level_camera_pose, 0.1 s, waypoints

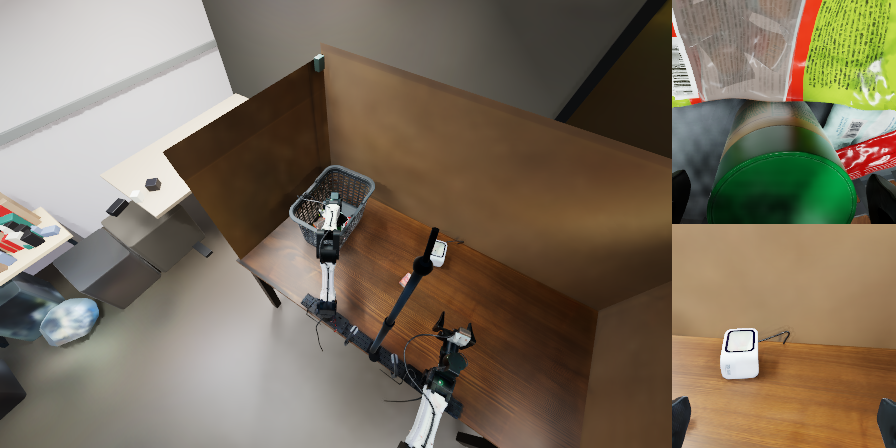R 483 1071 263, 43 -1 90, 90 2 -43, 104. L -6 1170 772, 3 99 12, 72 -10 68, 93. Camera 1274, 0 82 57, 100 0 0
R621768316543499590590502457104 L498793443503599512572490568093

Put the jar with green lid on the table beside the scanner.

L499797443503600508573493568085
